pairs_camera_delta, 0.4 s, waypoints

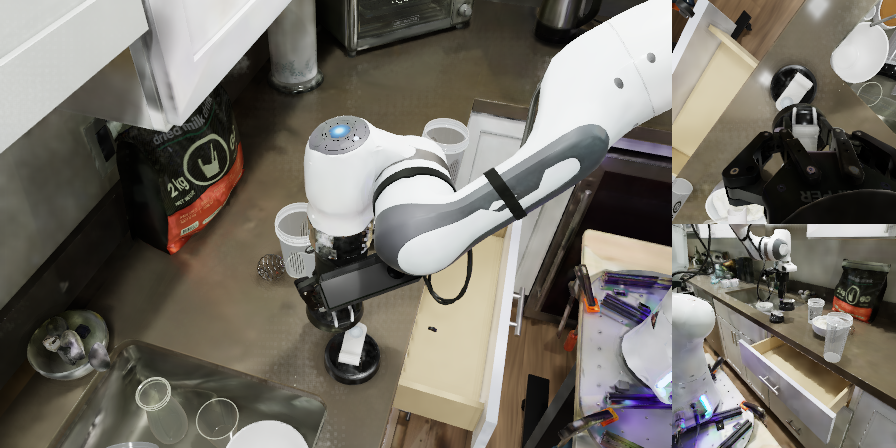R 8 133 864, 1 68 73, -92 29 -25, 44. Camera 836, 0 -69 -72

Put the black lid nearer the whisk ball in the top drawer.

position x=+85 y=-18 z=+5 rotation rx=-0.6 ry=-6.7 rz=-6.4 grip=-40
